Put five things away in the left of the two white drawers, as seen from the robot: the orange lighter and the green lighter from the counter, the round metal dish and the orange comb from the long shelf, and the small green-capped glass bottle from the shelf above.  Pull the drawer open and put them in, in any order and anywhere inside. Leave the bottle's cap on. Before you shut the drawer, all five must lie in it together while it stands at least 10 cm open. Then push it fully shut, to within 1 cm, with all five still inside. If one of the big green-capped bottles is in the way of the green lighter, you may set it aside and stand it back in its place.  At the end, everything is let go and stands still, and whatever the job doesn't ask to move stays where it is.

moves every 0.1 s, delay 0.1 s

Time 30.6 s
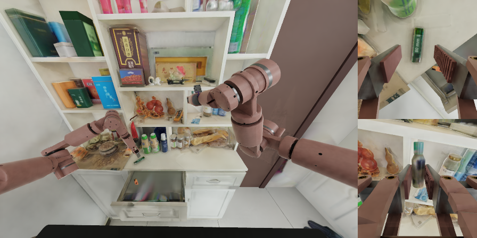C528 R514542379494533594598485511018e559562315 L421637374511598514577501436048e367579323 E500528

R485557473485492491490
R486558473484491492490
R486557474485491492490
R486557474485491492490
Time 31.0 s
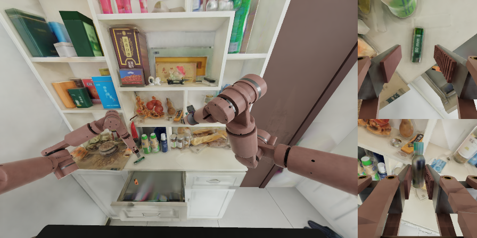C528 R508567367489555583593476528018e556570311 L421637374511598514577501436048e367579323 E500528

R486556473485490492490
R487558473485489492490
R487557473485489493490
R486558473485489494490
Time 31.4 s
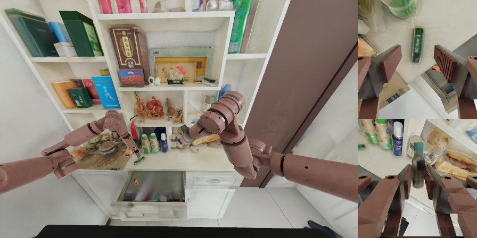C528 R502592355485574566584474548018e555579307 L421637374511598514577501436048e367579323 E500528

R486558473485489494490
R487559472485488494490
R487557472486488495490
R487558472485488496490
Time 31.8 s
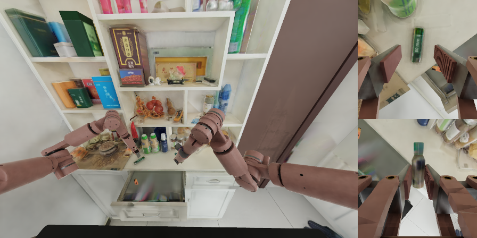C528 R495616343482587545571480567018e556588302 L421637374511598514577501436048e367579323 E500528

R488557473485487496490
R489559473486488497490
R489558475487489498490
R492561481490491498490
